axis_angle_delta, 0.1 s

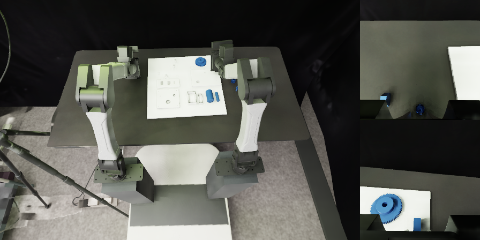R 535 -223 32, 86 6 -51, 8 -100 1, 30. L 504 207 14, 69 -1 -73, -2 -100 -1, 25. Camera -192 2 830, 46 -2 -89, -6 -100 -1

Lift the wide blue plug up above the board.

right position: 0.6 0.2 -0.5; rotation: -0.07 -0.94 -0.32 1.0; gripper: 3.0
left position: 0.4 -0.3 3.1; rotation: -0.12 -0.99 0.00 2.4; gripper: 2.5
